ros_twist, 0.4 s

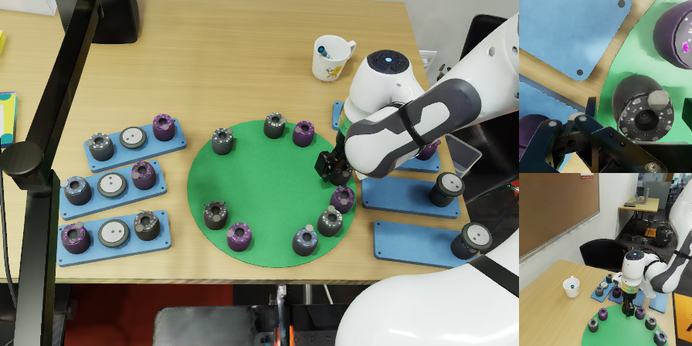R 528 -83 26, 0 -1 -100, -40 91 -1, 82. Camera -12 202 877, 53 -10 -84, -5 -100 9

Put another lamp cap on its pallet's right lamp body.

twist: {linear: {x: 0.024, y: -0.047, z: 0.092}, angular: {x: 0.01, y: 0.00, z: 0.61}}
gripper: {position: 0.082}
